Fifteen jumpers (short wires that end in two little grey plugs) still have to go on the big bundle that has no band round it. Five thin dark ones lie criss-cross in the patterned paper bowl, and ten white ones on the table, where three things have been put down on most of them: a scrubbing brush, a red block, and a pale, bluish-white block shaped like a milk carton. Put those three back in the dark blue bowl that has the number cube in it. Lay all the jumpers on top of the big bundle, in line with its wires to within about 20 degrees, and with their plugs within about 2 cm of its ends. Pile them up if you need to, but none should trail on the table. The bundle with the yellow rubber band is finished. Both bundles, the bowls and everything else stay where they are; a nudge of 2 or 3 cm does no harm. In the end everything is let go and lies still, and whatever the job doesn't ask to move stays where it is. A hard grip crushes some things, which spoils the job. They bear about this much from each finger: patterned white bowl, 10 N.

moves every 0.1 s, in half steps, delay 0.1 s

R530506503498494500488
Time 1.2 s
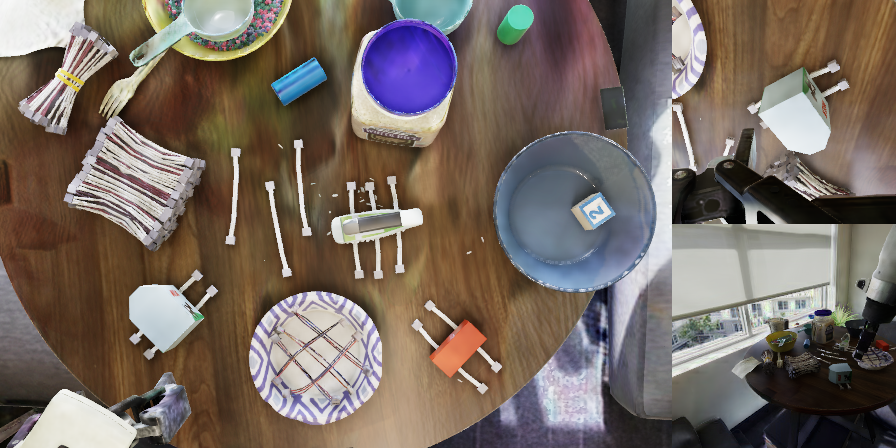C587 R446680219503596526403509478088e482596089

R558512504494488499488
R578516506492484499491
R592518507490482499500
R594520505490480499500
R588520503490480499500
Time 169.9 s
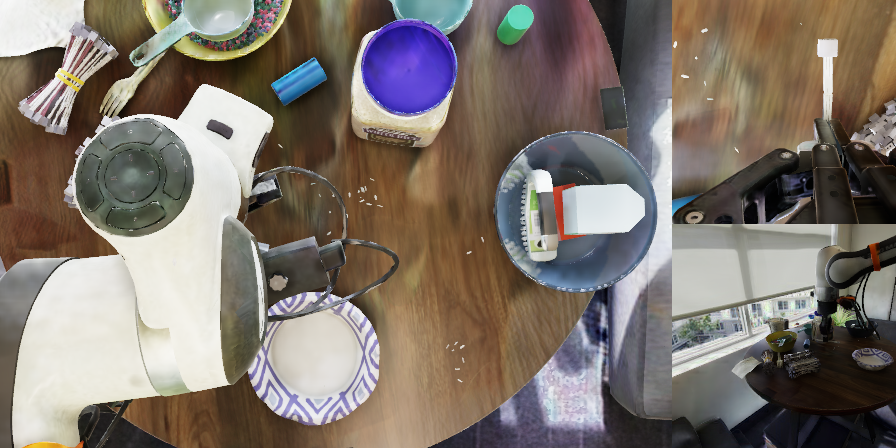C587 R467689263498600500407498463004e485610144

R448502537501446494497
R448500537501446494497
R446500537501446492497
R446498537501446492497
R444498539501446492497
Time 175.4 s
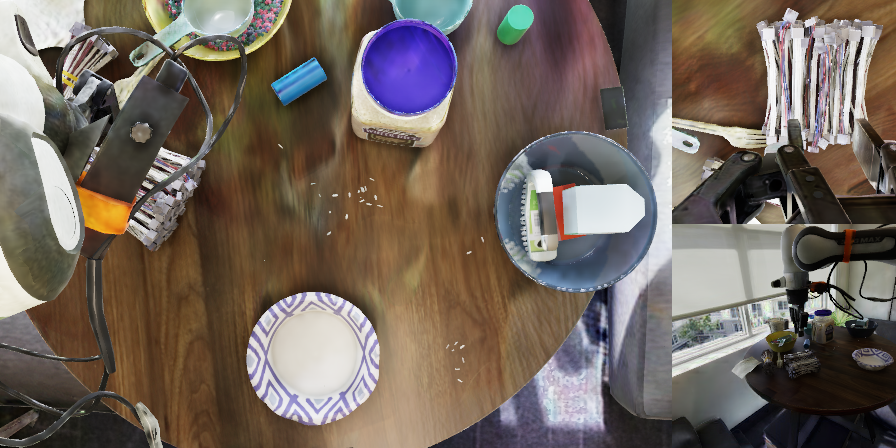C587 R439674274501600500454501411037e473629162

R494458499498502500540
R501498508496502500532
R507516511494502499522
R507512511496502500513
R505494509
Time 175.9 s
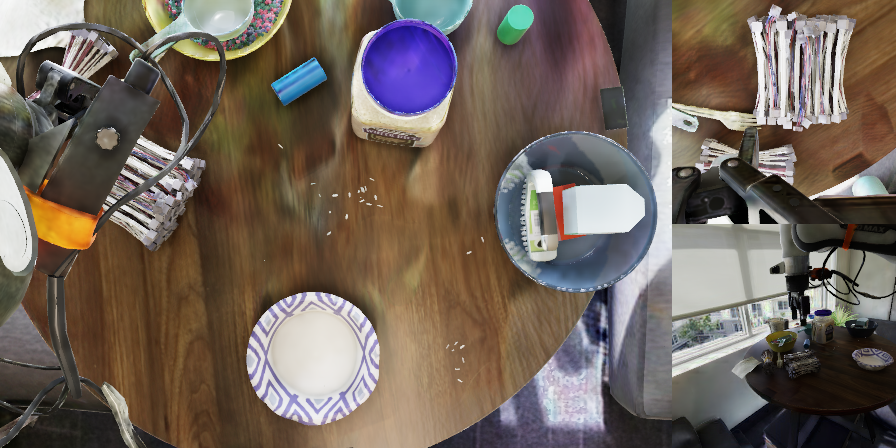C587 R437662272501600501454501411085e467637166

R504480502
R502474496
R500478496
R500490496
R502498496
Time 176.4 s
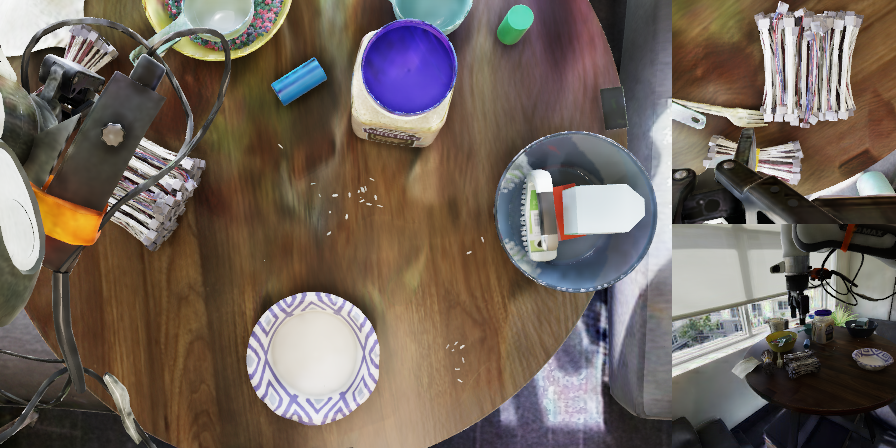C587 R438662273500600502453502412088e467640168

R502500496494498497500
R502502496494498497500
R502502496494498497500
hold
hold
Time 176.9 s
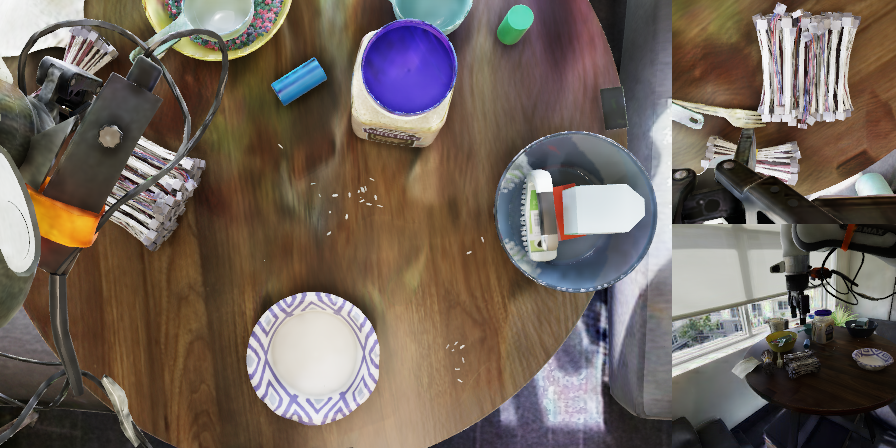C587 R437662273500600502453502412088e467640167

R504498502
R504500504
R501500506
R499500506
R497500508
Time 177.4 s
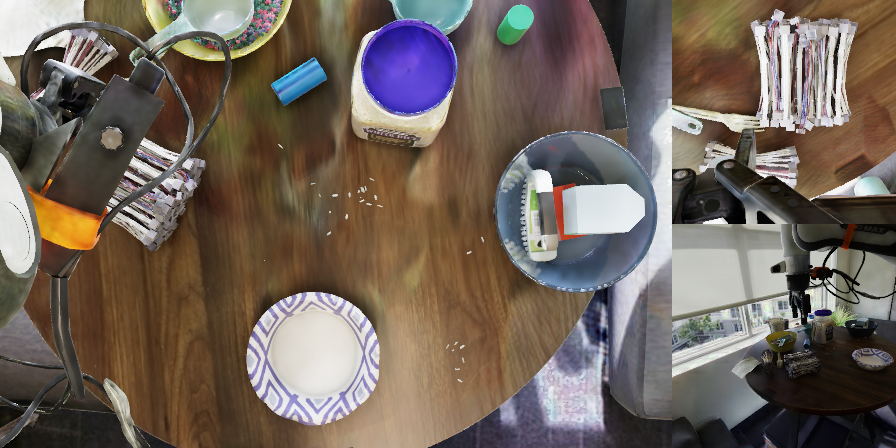C587 R438662272501600501453501412088e467638167

R495500508
R495500508
R495500506
R496500504
R496500504
R496500502
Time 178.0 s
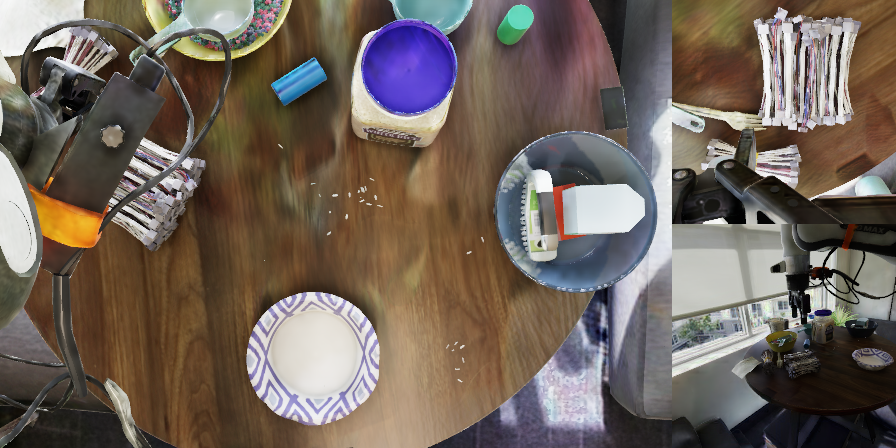C587 R438662272501600502454502411088e467638167

R496500502
R494500501
R496500502
R496500502
R496500502
hold
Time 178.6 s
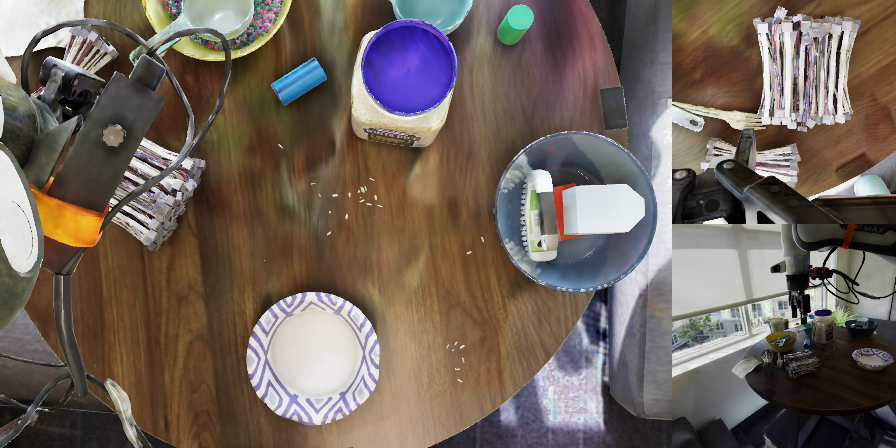C587 R438662272500600502454502411088e467638167

hold
hold
hold
hold
hold
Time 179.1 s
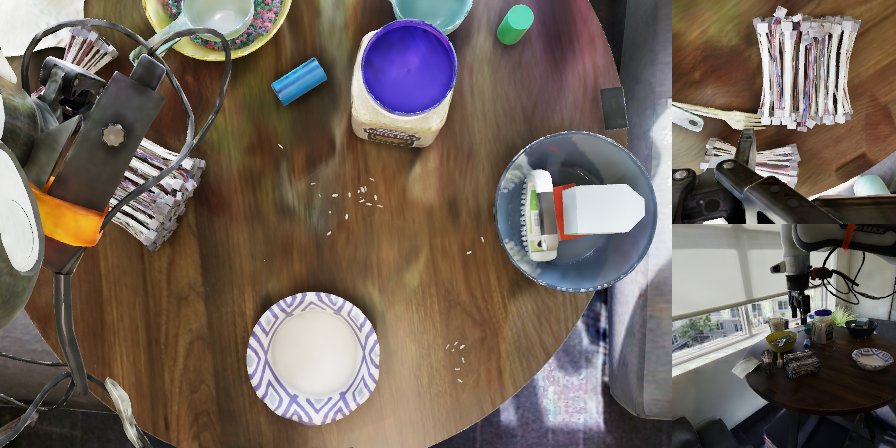C587 R438662273500600501454501411088e467638167

done
